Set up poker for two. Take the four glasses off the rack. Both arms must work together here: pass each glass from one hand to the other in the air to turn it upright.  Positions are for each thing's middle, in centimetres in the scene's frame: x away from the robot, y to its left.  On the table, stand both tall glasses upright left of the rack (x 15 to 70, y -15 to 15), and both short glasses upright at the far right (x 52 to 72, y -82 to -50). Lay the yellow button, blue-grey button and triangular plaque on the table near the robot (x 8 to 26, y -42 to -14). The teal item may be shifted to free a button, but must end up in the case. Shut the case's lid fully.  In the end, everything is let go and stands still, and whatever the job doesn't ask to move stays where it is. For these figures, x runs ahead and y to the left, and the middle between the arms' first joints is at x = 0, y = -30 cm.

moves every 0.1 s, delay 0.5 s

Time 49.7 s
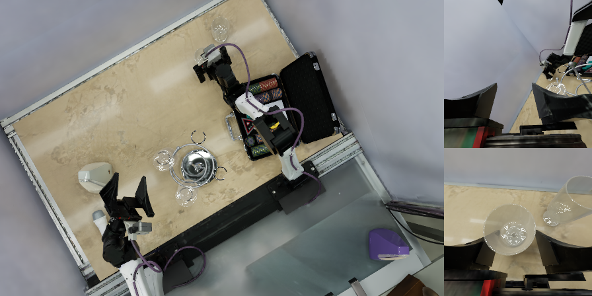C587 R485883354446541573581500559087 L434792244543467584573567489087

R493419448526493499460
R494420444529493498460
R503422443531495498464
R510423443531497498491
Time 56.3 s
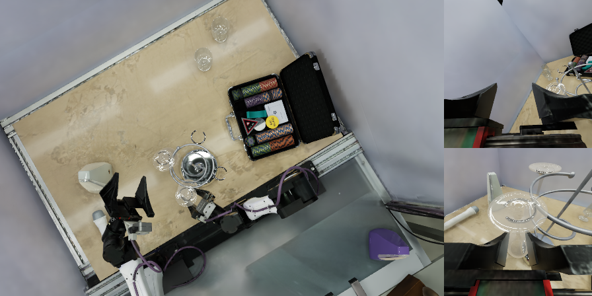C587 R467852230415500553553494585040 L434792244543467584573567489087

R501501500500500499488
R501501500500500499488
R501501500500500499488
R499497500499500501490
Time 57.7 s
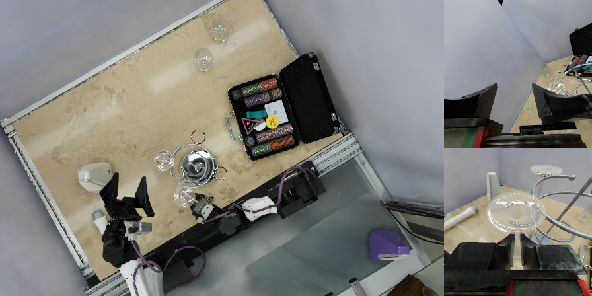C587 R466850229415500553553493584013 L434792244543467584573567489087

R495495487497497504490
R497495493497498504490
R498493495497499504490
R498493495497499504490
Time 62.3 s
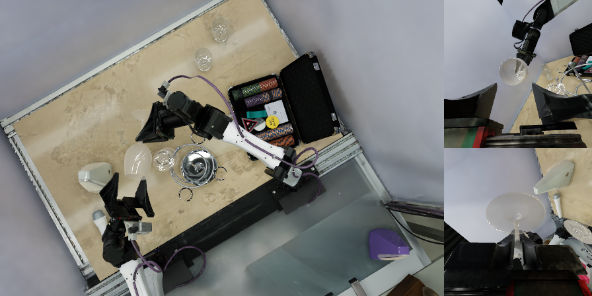C587 R438796272409538482541586470013 L434792244543467584573567489087

R502498499
R501498499
R501498500
R501498500
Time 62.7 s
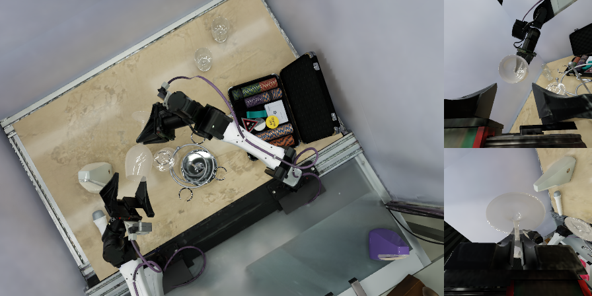C587 R438796271410537479542585469013 L434792244543467584573567489087

R501498500
R501498500
hold
hold
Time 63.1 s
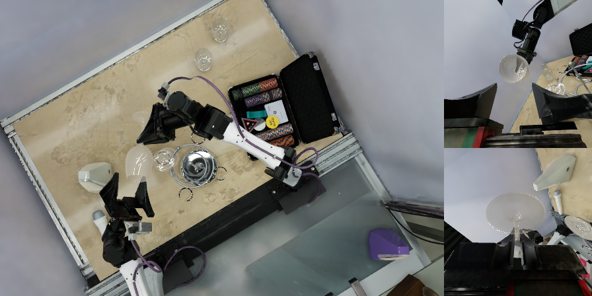C587 R439796271410537479543585468013 L434792244543467584573567489087

R501498500
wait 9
R499502501
R499502501 L502499503500501497500
R499502501 L504498507500502494500
R499502501 L506496511500503490500
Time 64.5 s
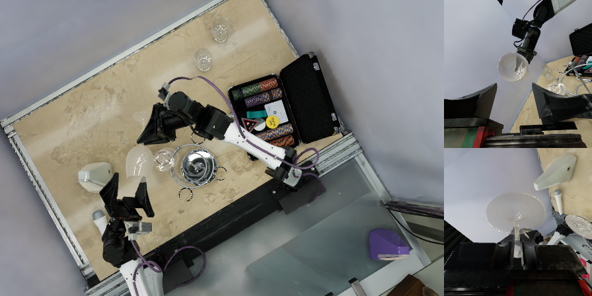C587 R439795270410537479542585469013 L434792244543467584573567489087

L508494513499504486500
L509491514500504484500
L508488514500504483500
L510485517500505486500
L511483520500506489500
L512481520501505492500
L512484519501505494500
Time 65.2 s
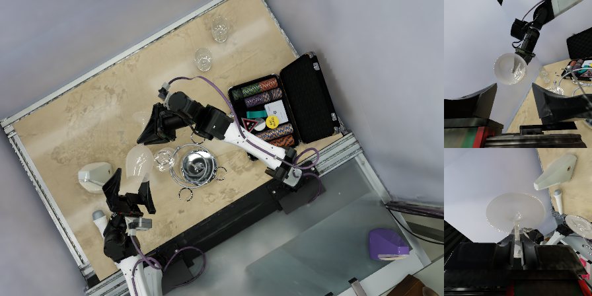C587 R439795270410537479542585469013 L437793248544465583578561484087

L508489512501503495500
L504493506501501496500
L501495501501500497500
L501495500501500497500
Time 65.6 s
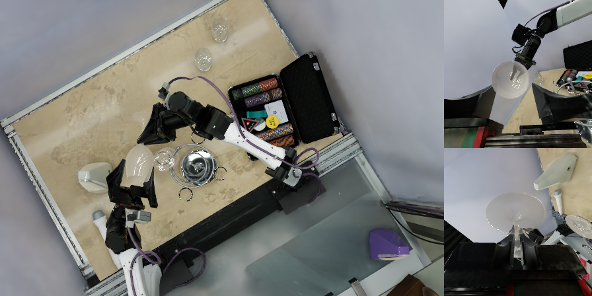C587 R439795270410537479542585469013 L441789255546462580582554479087

L501496500500500497475
L501496500500500497475
L501497500500500497482
L502498499500501498487
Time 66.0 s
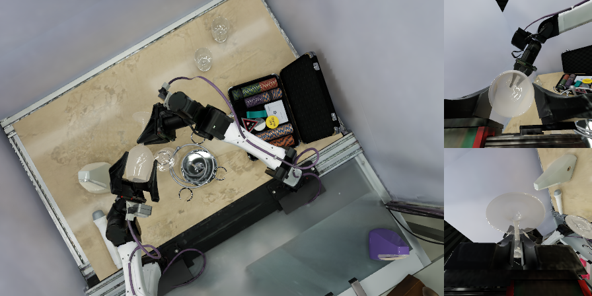C587 R439795271410537479542585469013 L442788258547461579582552477087

L502498499500501498487
L502498499500501499487
L502498499
L502498499
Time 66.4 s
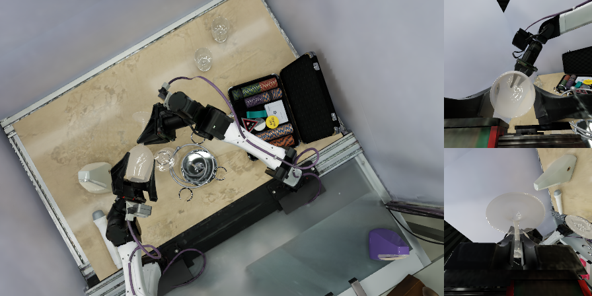C587 R439795271409537479542585469013 L442787258546460579583552478075

L502498499
L502498499
L502498499
L502499499
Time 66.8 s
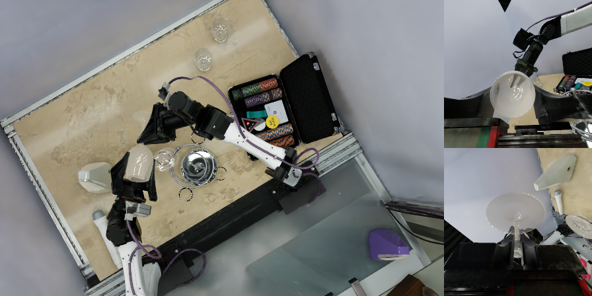C587 R439795271409537479542585468012 L442787258545460580584550478075

L502499499
L502499499
L502499499
L501499499
L501499499
R500501500500499500528 L501499499
R500501500500499500528 L502499499
R500501499500500500525
R501503499 L496500500
R501504499 L494500501501497501490
R501502499 L494500501501497501490
R501502499 L494500501501497501490
R502502499 L495500500501497501490
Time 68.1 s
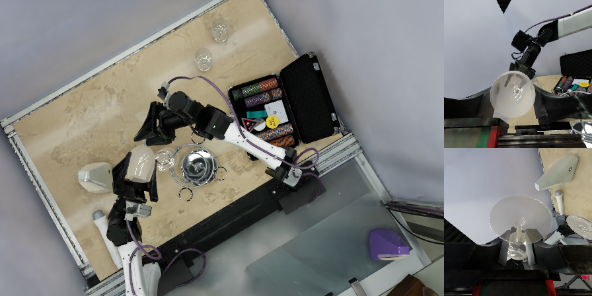C587 R439794271409536480541586469040 L444787258548460578583549474075

R501502499 L496500500501497501490
R510498501500501499500 L496500500
R519492503500502500500 L496500500
R532490507506502500540 L493506498497496498490
R542486508512501501540 L490510495493493496490
R548489511523497501537 L483527486484487492490
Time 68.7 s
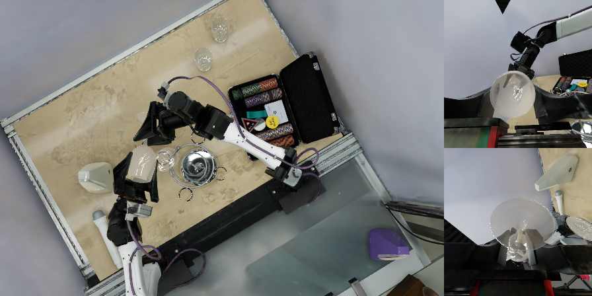C587 R438795271409536479541586469040 L444787258548460578583549474075

R550497510532493500509 L478543478476483489490
R543511504539489498506 L473566472468479486490
R538521500542487495500 L470583472462476485490
R527530495544486494500 L468600474457475483490
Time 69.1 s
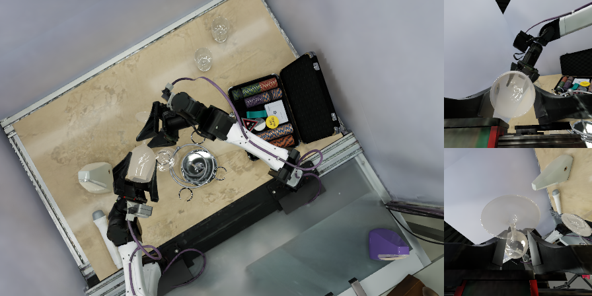C587 R444795272409538481542586470078 L443787257546460579584550477075

R519535494545486493500 L468611474454476482490
R509539491546487493500 L470615472453476482490
R501540487547486493500 L473613468453477481490
R495537487547486493500 L478605464455477480490
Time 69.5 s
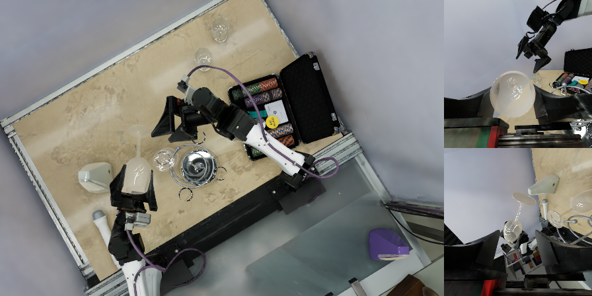C587 R458793273410541487542591501087 L438793247528470591591538485075

R491531493548487494500 L482598461457477478490
R486525499548487494500 L485588459460477479490
R483523501548487493500 L489578457463477480490
R479519501546487491500 L493568463470480483490
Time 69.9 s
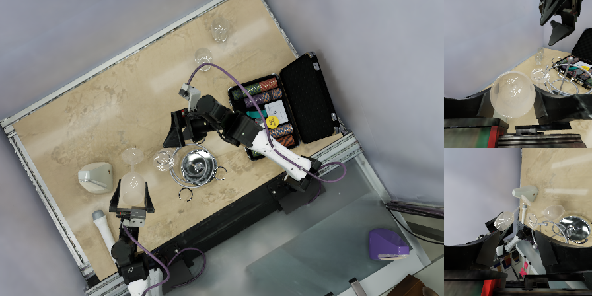C587 R462804269415552493545580541087 L429818238502505600598522497075

R474521502545487488500 L496561469477484486490
R472519504540489487500 L500551480486490490490
R475515504536491486500 L503547487491494492490
R484509506529494489500 L504536493495497494490
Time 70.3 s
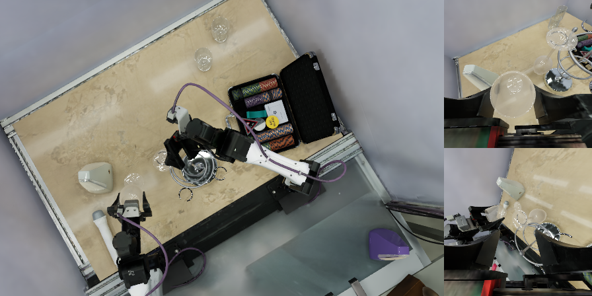C587 R460813262419559500539552576087 L423841228485542590599508513075

R489504507523496491500 L504526497498498495490
R496502509516499494500 L504515501501499496490
R498499510510501496500 L504510502502500496490
R498499509507501498500 L504510501500500496514
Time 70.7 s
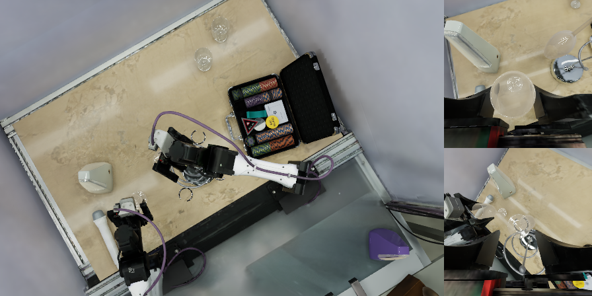C587 R452820257425566510528517594087 L422855220478559578597504525075

R497498507505501499500 L504510500499500496513
R496499506504501499500 L505511500499500496512
R496499505503502499500 L505511500499500496500
R496499504 L505511499498501496500
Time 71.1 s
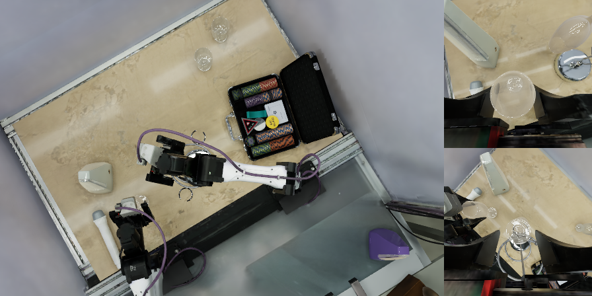C587 R450821257429568518524500597087 L421859219477559577596503526075

R498501502 L505508499498501496500
L504504500
L505497494500501498500
L506490488502501499500
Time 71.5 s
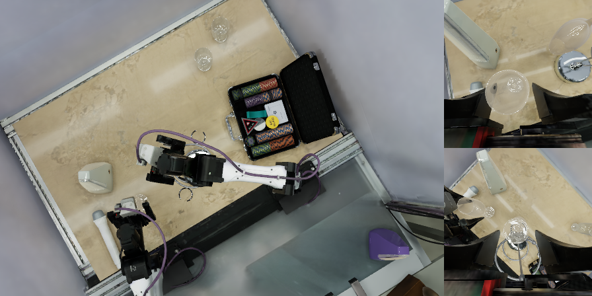C587 R450821258430568520524497597087 L421860220476559577596503527087

L508482477504501501500
L510476469505500501500
L510472464504500501500
L510469463503500501500
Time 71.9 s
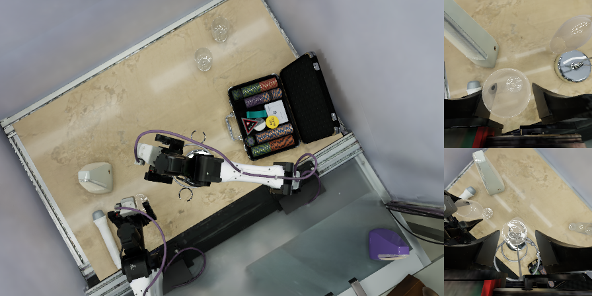C587 R450821259430569522526495597087 L422861220477560577596501528087

L508464468
L507463473498501500500
L506468479497501500500
L504475483497501500500
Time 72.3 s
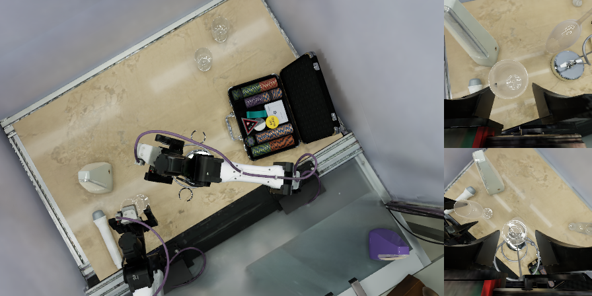C587 R450821259431569522526495597087 L424855213477553582596500528087

L504489488496501500500
L503496491495501500500
L502499493496501501500
L501497494497501501500
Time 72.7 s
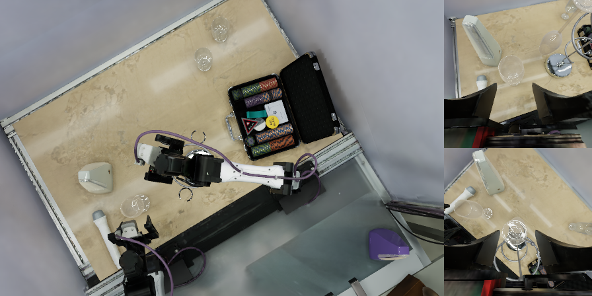C587 R450821259431569522526495597087 L426841207476548584596499528087

L501495495
L501494496
L500495497
L500498498
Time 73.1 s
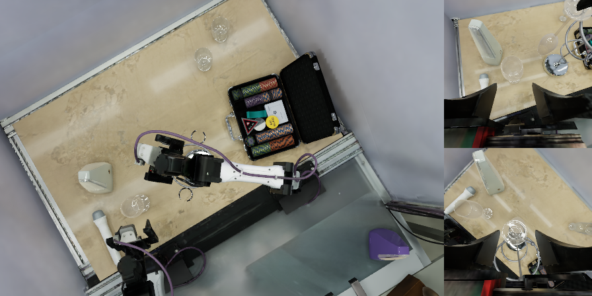C587 R450821259431569522526495597087 L426840205477550583596498528087

hold
hold
hold
hold
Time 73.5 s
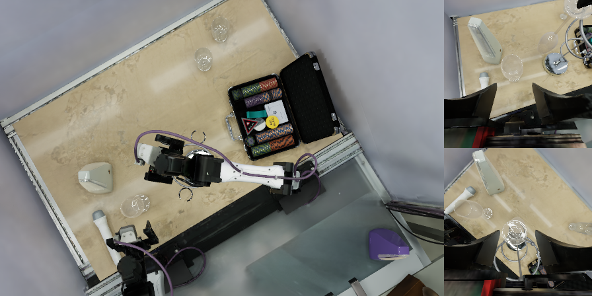C587 R450821259431569522526495597087 L427839204477550583596498528087

hold
R501506497501500498500
R502513495502500495500
R502519495502500494500
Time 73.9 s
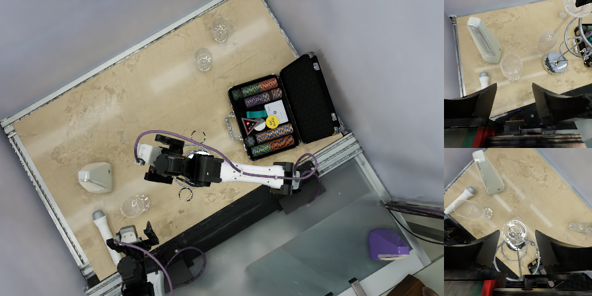C587 R450821259431569522526495597087 L427839204477552583596499527087

R503525499502501492500
R504524503501502492500
R504522505501502493500
R505520505501502493500
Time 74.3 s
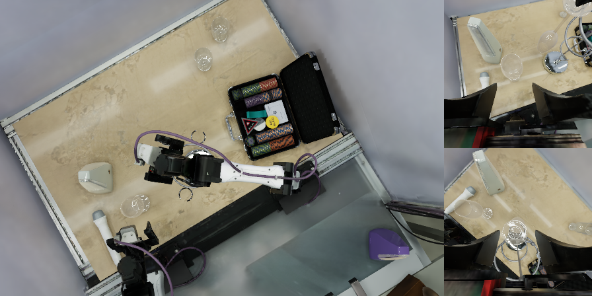C587 R449821258430569521525495597087 L427839204477552583596499527087

R506517505501502494500
R506516505501502494500
R506516505501502494500
R505515504501502495500
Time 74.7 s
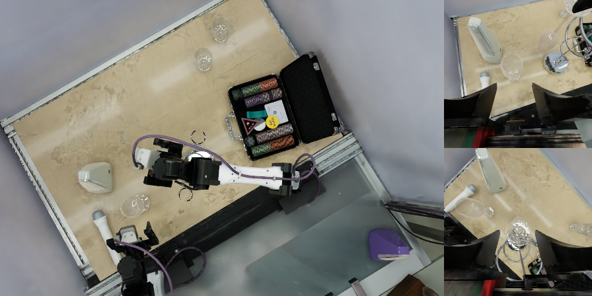C587 R449823256431570521524494597087 L427839204477552583596500527087

R504511504501501496500
R503506503
R501500502
R500498501
